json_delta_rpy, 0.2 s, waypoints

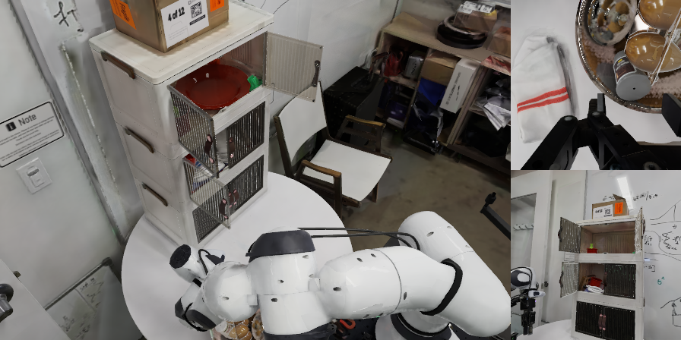R 468 168 147, -17 -34 -92, 27 88 -38, 56. Camera 5 539 1357, 48 -50 -72, -72 -69 0

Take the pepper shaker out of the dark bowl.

{"arm": {"position": {"x": 11.5, "y": 6.7, "z": -10.4}, "rotation": {"roll": -4.9, "pitch": -0.1, "yaw": -0.5}}}
